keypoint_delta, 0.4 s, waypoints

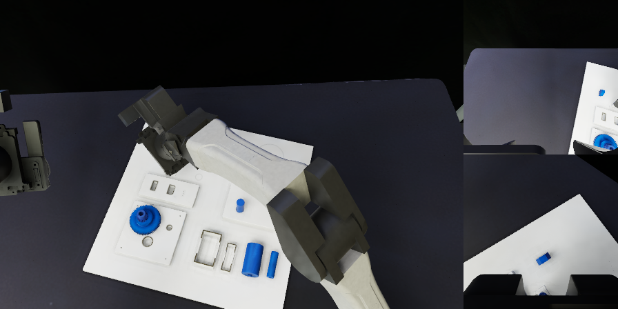R -122 782 416, -37 84 39, 72 0 69, 10. L -331 601 307, -8 70 71, 100 2 9, 73. Camera 820, 0 87 49, 100 0 0

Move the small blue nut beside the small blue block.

R500498498508499509493500494 L500500500500500500500500500
